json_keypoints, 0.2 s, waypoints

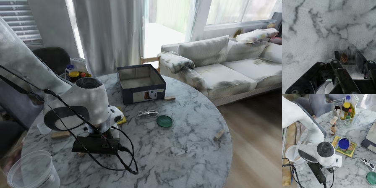R 435 -193 24, -1 0 -100, -52 85 0, 34. Camera 237 -516 577, 66 47 -58, 58 -81 0
{"arm": {"points": [436.0, -192.9, 144.1, 449.0, -216.1, 24.0, 420.7, -170.1, 24.2]}}

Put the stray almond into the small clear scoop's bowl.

{"arm": {"points": [438.8, -191.3, 135.4, 452.1, -213.9, 15.2, 423.8, -167.8, 15.6]}}
